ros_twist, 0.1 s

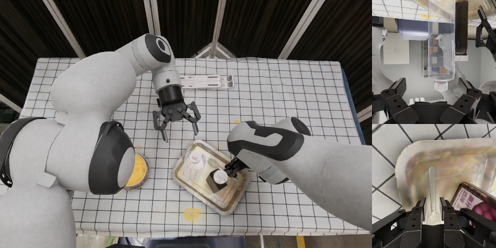R 389 -129 30, -19 40 -90, -80 46 38, 22. L 440 46 195, -92 -34 -17, 35 -94 0, 85. Camera 216 21 858, 37 2 -93, 9 -100 1

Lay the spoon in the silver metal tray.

right_twist: {linear: {x: 0.032, y: -0.072, z: 0.161}, angular: {x: 0.00, y: 0.00, z: 0.00}}
right_gripper: {position: 0.022}
left_twist: {linear: {x: 0.000, y: 0.000, z: 0.000}, angular: {x: 0.00, y: 0.00, z: 0.00}}
left_gripper: {position: 0.085}
